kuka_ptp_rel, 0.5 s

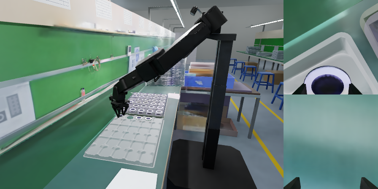R joints -35 48 70 -104 -64 -42 56, 385 -245 125, 26 5 -96, 18 -98 -1, 57. L joints 49 -33 -75 39 61 -20 -56, 491 352 27, 1 2 -100, -50 -87 -2, 37. Camera 113 1248 472, 25 -92 -31, -97 -26 0

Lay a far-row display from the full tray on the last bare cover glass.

R: GRIP(56.7)
L: PTP_REL {A1 0.55, A2 -0.24, A3 0.26, A4 0.38, A5 0.20, A6 -0.13, A7 -0.77}
L: GRIP(52.4)
